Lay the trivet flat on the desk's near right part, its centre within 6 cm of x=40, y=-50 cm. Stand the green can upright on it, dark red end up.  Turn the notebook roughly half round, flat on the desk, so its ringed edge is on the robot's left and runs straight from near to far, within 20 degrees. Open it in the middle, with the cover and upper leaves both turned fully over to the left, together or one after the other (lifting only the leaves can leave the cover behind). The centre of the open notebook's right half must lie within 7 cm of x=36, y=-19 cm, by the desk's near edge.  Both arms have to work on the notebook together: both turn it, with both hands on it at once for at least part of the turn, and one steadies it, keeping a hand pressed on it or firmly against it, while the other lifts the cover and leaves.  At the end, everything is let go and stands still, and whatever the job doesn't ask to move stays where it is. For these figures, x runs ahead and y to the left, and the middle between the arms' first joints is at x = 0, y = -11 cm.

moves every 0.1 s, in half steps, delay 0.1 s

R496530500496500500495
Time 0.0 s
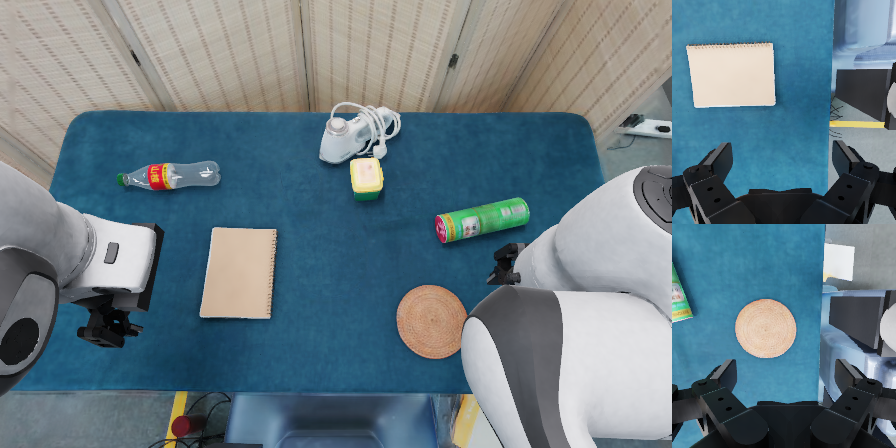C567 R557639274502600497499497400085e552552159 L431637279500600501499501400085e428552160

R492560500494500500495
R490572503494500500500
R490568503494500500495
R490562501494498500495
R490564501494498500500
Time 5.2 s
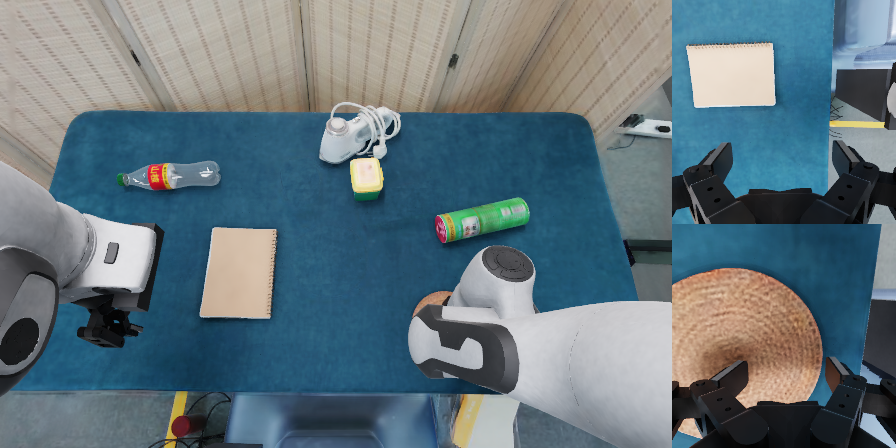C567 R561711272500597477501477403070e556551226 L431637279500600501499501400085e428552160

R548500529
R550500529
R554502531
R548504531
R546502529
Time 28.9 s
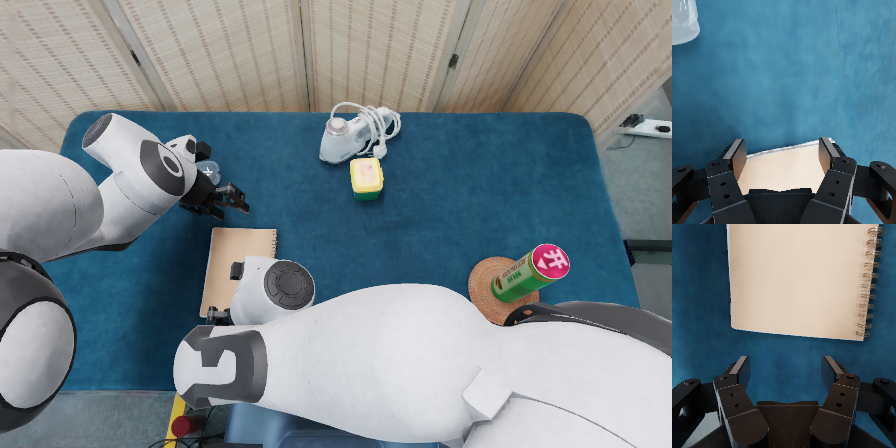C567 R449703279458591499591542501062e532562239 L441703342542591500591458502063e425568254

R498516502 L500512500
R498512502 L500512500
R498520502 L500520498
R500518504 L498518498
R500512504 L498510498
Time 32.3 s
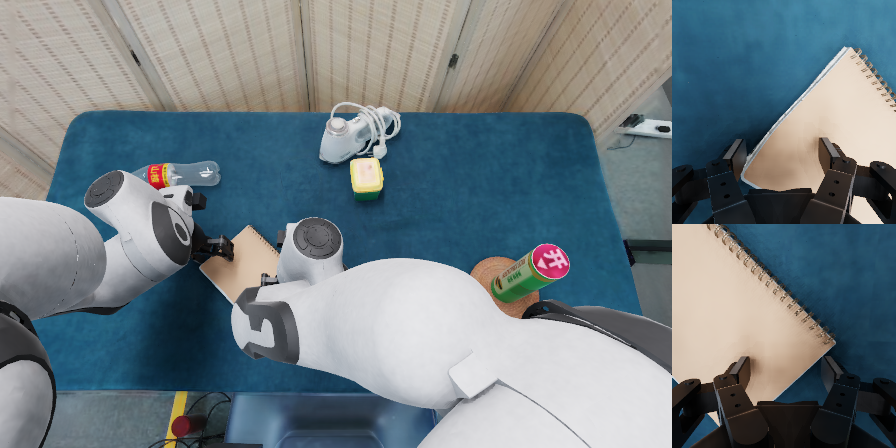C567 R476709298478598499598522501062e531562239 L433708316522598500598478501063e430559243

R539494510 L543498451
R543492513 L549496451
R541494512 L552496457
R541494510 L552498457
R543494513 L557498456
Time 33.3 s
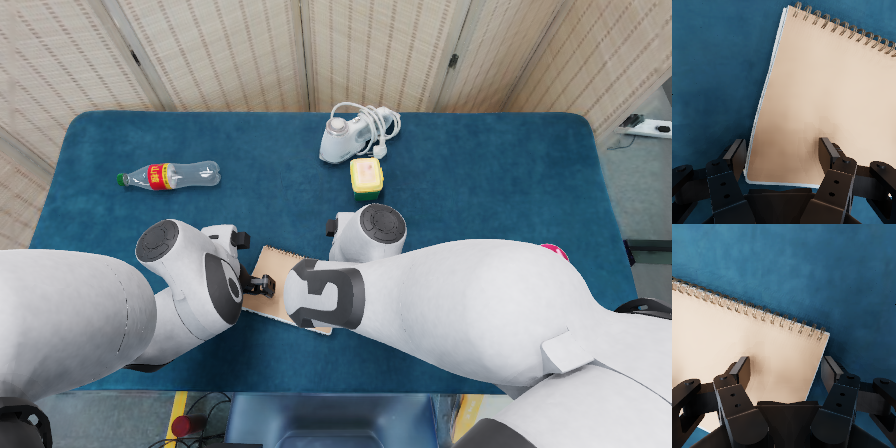C567 R500709305478598500598522501063e541560240 L459709296522597500597478501063e438554234

R537494522 L564496466
R540494526 L564496468
R538494526 L560496468
R532496532 L558496466
R520498537 L556498463
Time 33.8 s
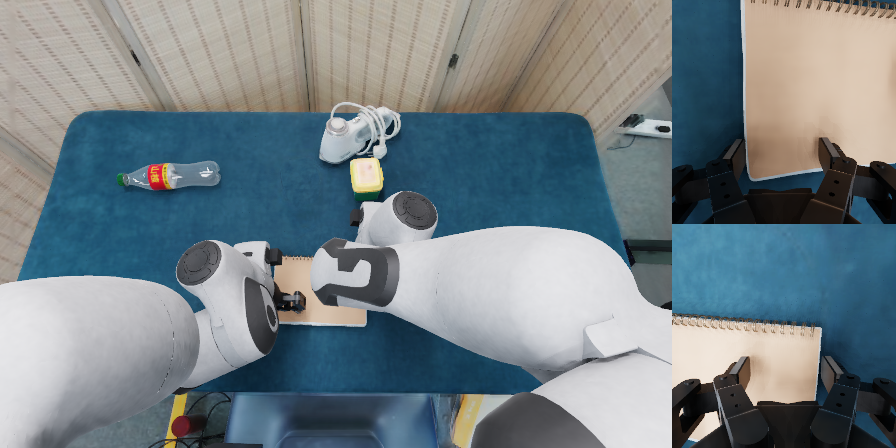C567 R511709310478598500598522501062e545561242 L474708288522597500597478501063e443553232

R514498535 L552498465
R502496534500498504500 L552496459500498498500
R486494535500498506500 L549496453500498494500
R480494533498500506500 L541494455
R462494528499500512500 L541492455501500488500
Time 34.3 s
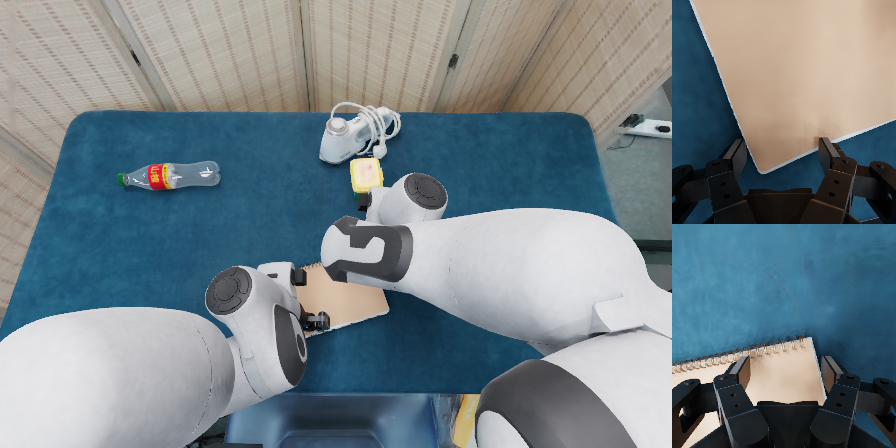C567 R511709319476597499597524502063e548563245 L486708277525597500597475502063e446553229

R446492527499500518500 L545490455501500482500
R449492523499500518500 L538492462501500482500
R457492513499500514500 L548492469501500486500
R456490507499500514500 L556492471501500484500
R458492503501500512500 L552494473501500488500
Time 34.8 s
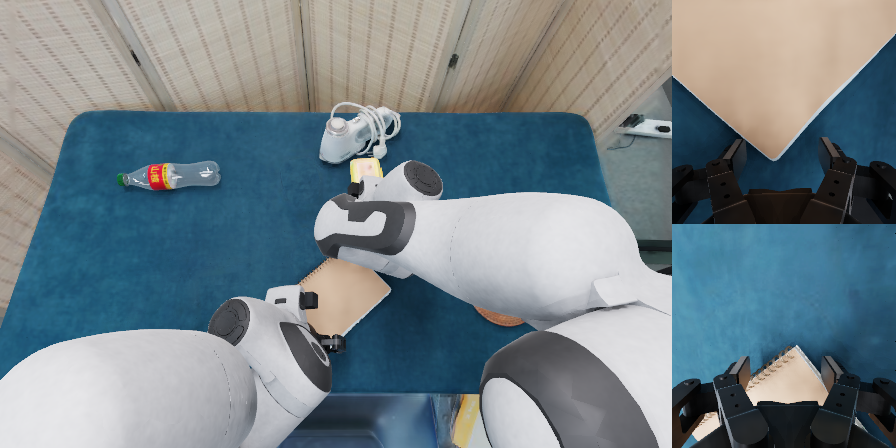C567 R501708323463593499593537501063e550567249 L497707267537593500593463501063e448553228

R456494501501500510500 L555494483501500490500
R458494499500500508500 L561496488500500492500
R462494498498500506500 L554496491500500494500
R468496496 L548498499
R474498496 L540498504
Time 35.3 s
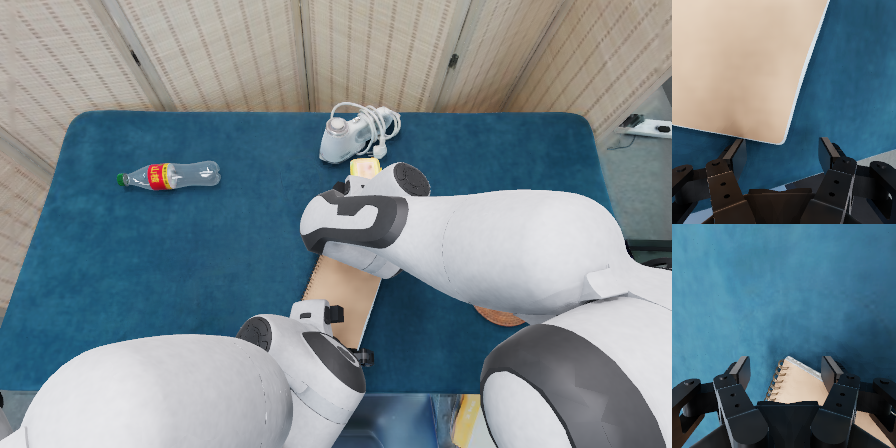C567 R492707323458591499591542501063e549568251 L509706263542591500591459501063e451555229

R467496492 L548498503
R474498494 L532498502
R484498495 L522498505
R486498497 L520500505
R482498497 L524500505
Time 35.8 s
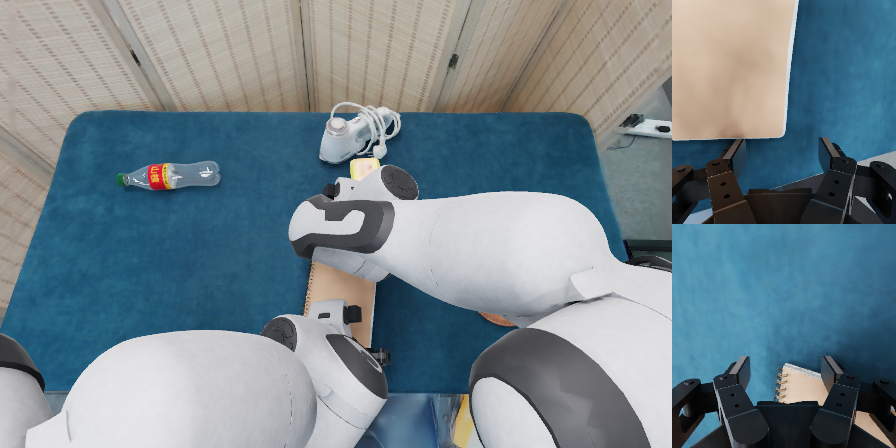C567 R488707322458591499591542501063e548568251 L517706263542591500591458501063e453556232

R482498495 L522500503
R486498497 L518498503
R488496499 L518498503
R486496499 L518498503
R486496499 L516500501
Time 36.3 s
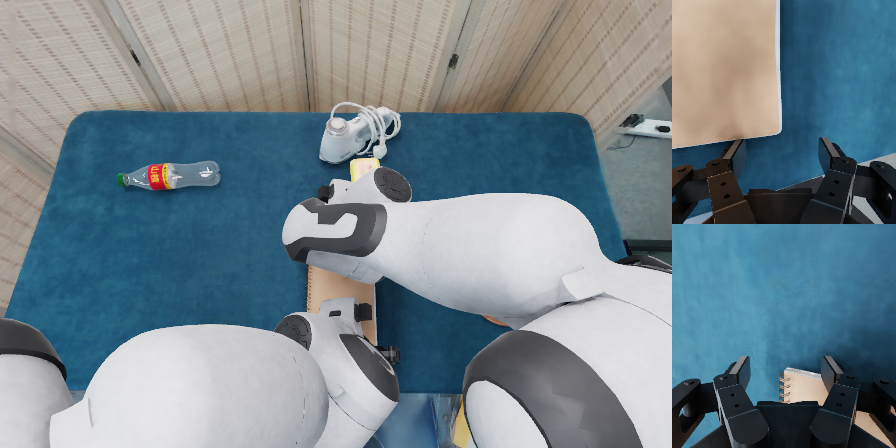C567 R485707321458591499591542501063e547568251 L521706264542591500591458501063e455558233

R490498501 L510500499
R494498500 L504500500
R496498502
R496496502
R496496502
R496496502
R496498500
hold
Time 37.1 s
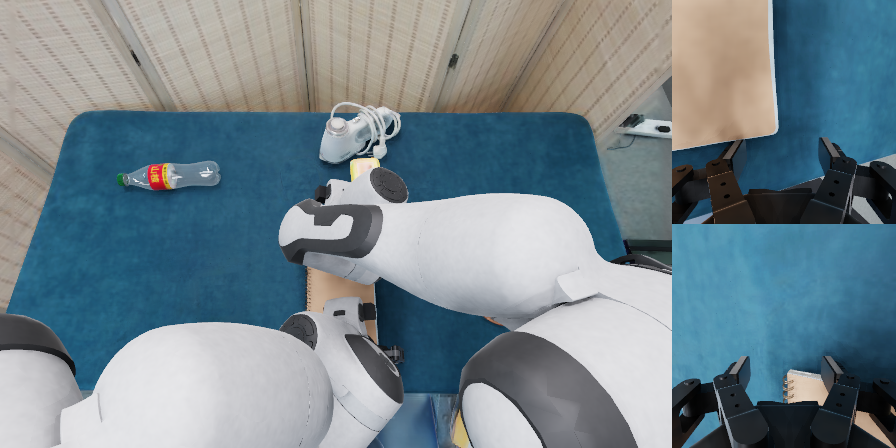C567 R484707321458591499591542501063e546568251 L522706264542591500591458501063e455558233

hold
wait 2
R502494508 L497494490
R507488518 L493490482
R505466518 L495466480
R503450512 L497448486
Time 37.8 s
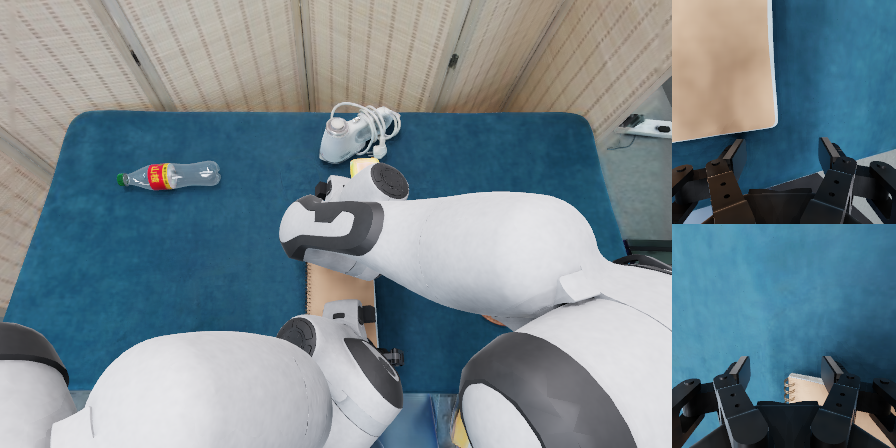C567 R484704323458591499591542501063e547567250 L521704262542591500591458501063e454556230

R526458496500498504500 L470458498502498496478
R555482487500498506500 L434486504500498494478
R575504483498498508500 L422504509500498492481
R567500482498496508500 L433500518500498492471
R555488477501496510500 L435496516502496492480
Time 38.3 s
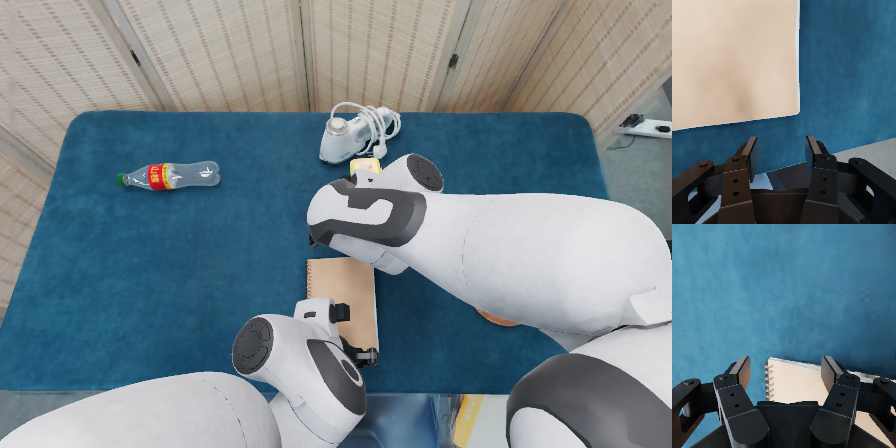C567 R497699322454589498589546502063e553563245 L509698264546589502589454503039e447550220

R556490471500498508500 L435498514500498494481
R560496462500498508500 L433500524500498492470
R552498461500496508500 L436500532502498492479
R548498457500496508500 L438502534502498492481
R541500447500496508500 L446506539502498494490
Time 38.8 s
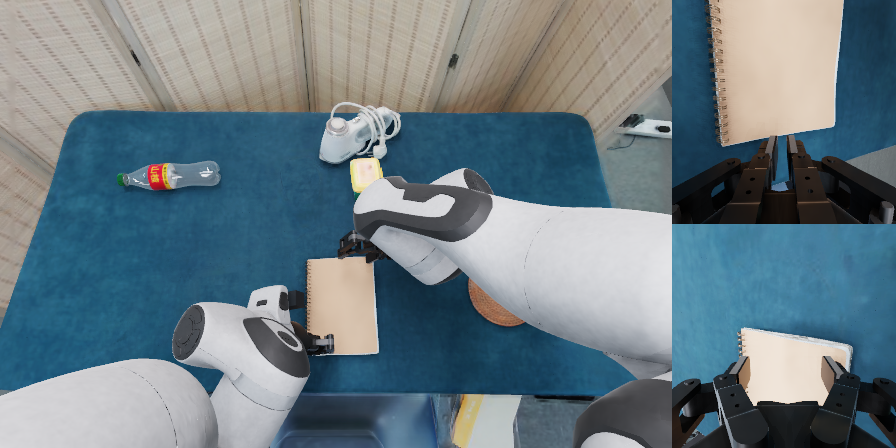C567 R511698313448585496585552504062e560558239 L492699270551586504586449505001e442548218

R533502442500496508500 L455508549500498494500
R527504442500498506500 L461510552500498494500
R516502465 L476510533
R504500474502498504500 L490506529502500496499
R498502472 L500506526
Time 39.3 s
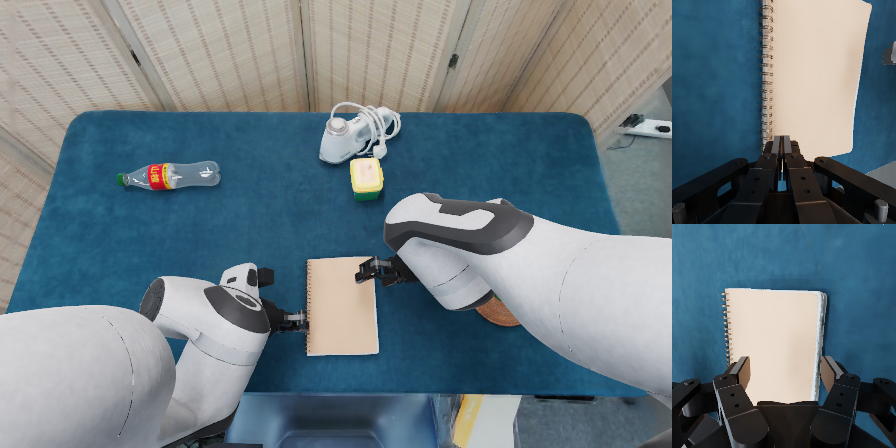C567 R517698302444583495583556506062e561555233 L484700280554584504584445507002e438550224

R504504466500498504500 L496508534500498496499
R506502474 L492510529
R501500484 L495506520
R501502484500500502500 L497504516
R501502482 L499504514502500498499
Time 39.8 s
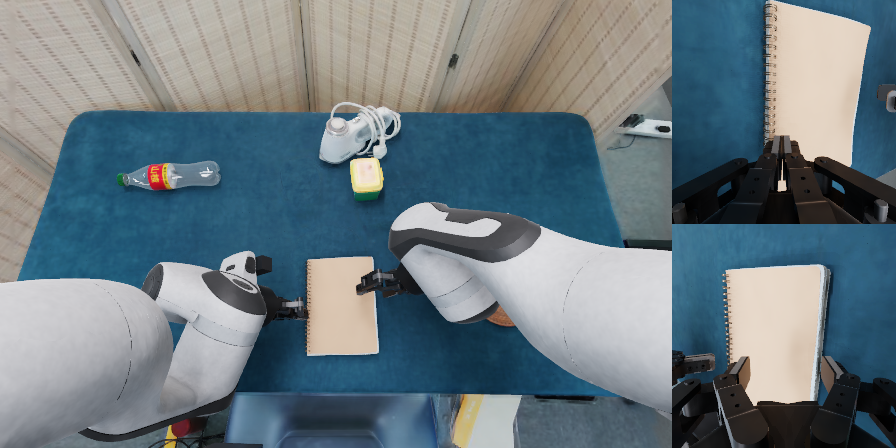C567 R517699295443582494582557506062e561554231 L483701286556583505582444507002e437551229

R503502486502500504500 L495506516
R501500486 L495506516
R501502486 L497506514
R502500492 L499502510
L500502504
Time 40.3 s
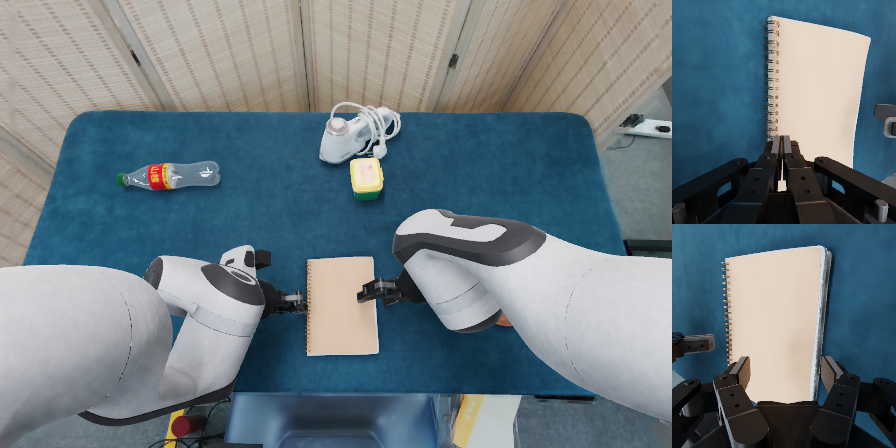C567 R518700292442581495581559507062e561553230 L482702289557582505582443507002e436552231

hold
hold
hold
R500504502 L500504506
R502506504500502500500 L503508510500502498499
R504508506500504500500 L503510514500504498499
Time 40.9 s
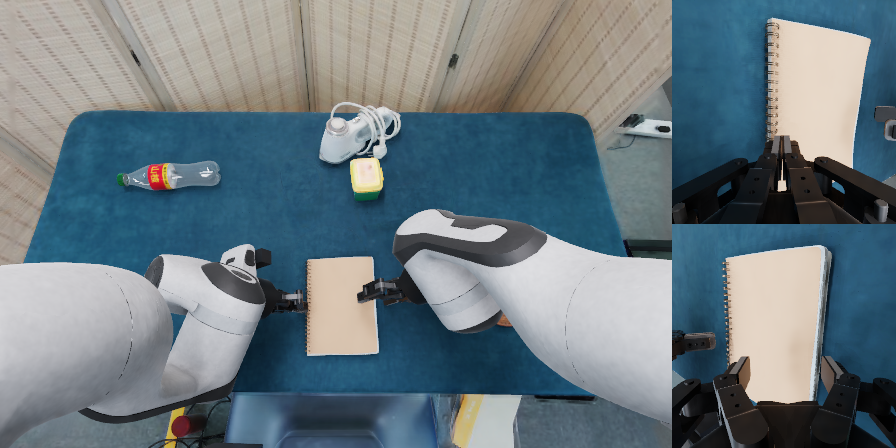C567 R518700293442581495581559507062e561554231 L483702290557582505582443507002e436553232

R504508508500506500500 L503510514500506500499
R502508508 L503508514
R500506506 L502504508
R500510504 L500510502
R502514502 L498514498
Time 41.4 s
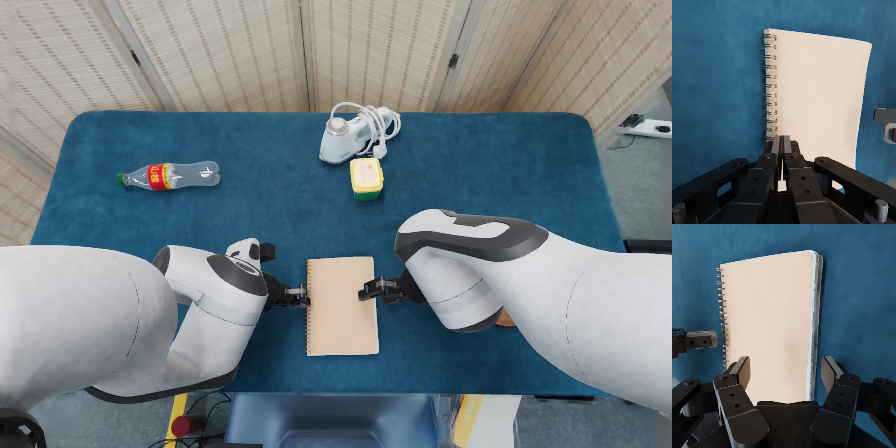C567 R519701294441581497581559504062e563555232 L483704292557582503582443505002e436555236

R502516500 L498514500
R500514502 L500510502
R500512502 L500508504
R498510502 L500510502
R500510502 L500510502
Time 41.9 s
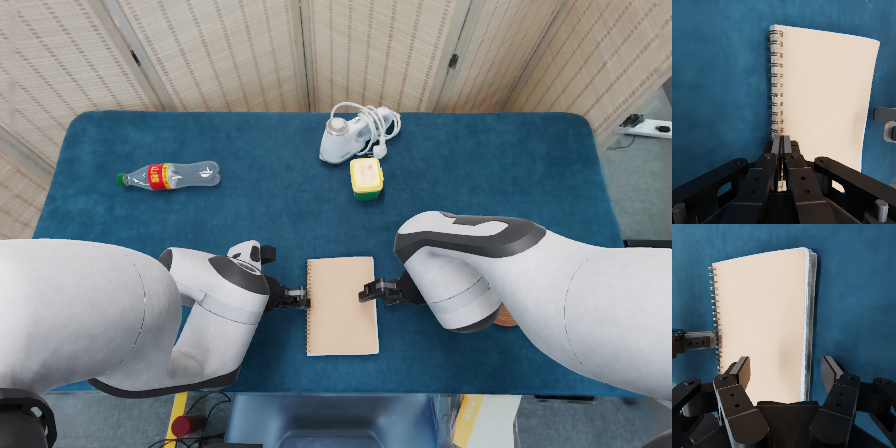C567 R519704294441581497581559504062e564556234 L483707292557582503582443505002e436556238

R500504502 L500508502
L498508500
L498510500
L500500500
hold
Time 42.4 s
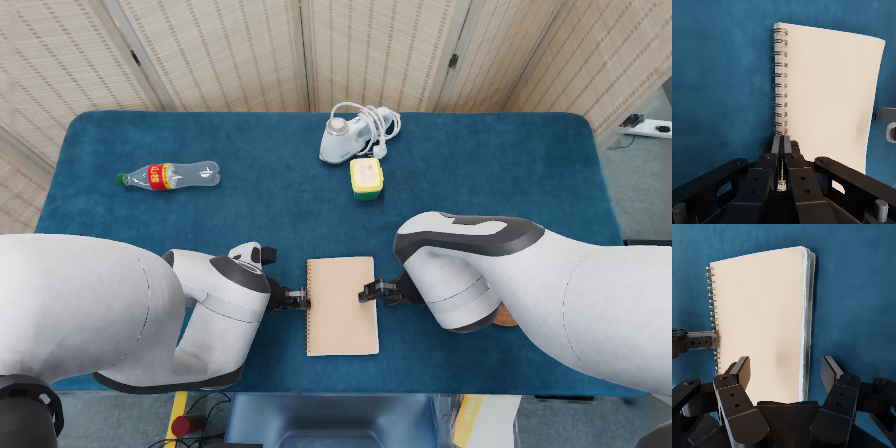C567 R519705294441581497581559504062e564557235 L483708292557582503582443505002e436557239

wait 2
R498504500 L500502500
R496508500500502500500
R498510500
R500510500
R500508500
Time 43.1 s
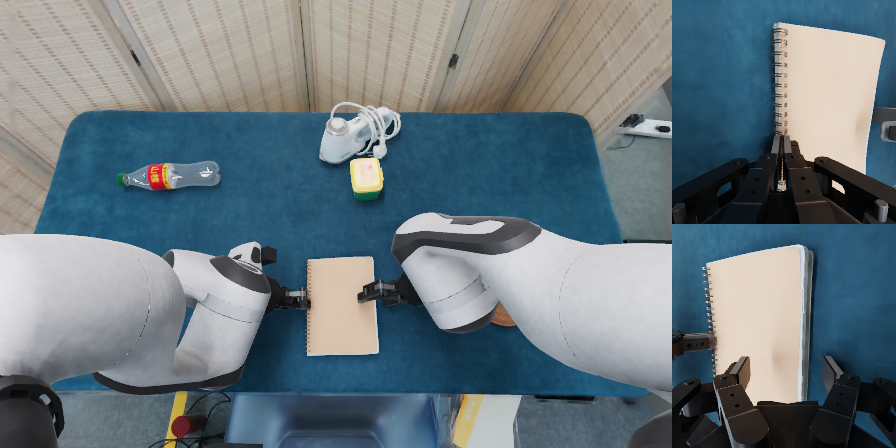C567 R519706294441581497581559504062e565557237 L483708292557582504582443505002e436557239

R500508500
R498508500
R494510500
R490506501
R484504499
